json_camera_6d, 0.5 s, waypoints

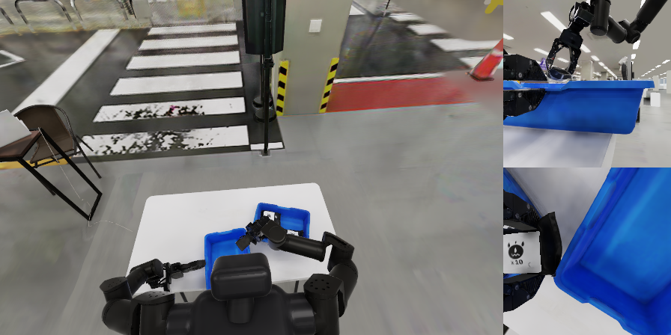R 8 359 1218, -14 39 91, -67 -71 20, 57. L -248 495 1161, 96 -22 15, 3 66 75, 11. Camera 1268, -2 -66 -75
{"right": {"position": [0.008, 0.359, 1.218], "rotation": [-0.725, 0.583, -0.366, -0.673, -0.712, 0.199], "gripper": 0.057}, "left": {"position": [-0.248, 0.495, 1.161], "rotation": [0.262, 0.724, -0.638, 0.027, 0.656, 0.755], "gripper": 0.011}}

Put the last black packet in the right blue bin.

{"right": {"position": [0.134, 0.311, 1.252], "rotation": [-0.986, 0.162, -0.038, -0.164, -0.904, 0.394], "gripper": 0.016}, "left": {"position": [-0.249, 0.495, 1.161], "rotation": [0.263, 0.724, -0.638, 0.027, 0.656, 0.755], "gripper": 0.000}}
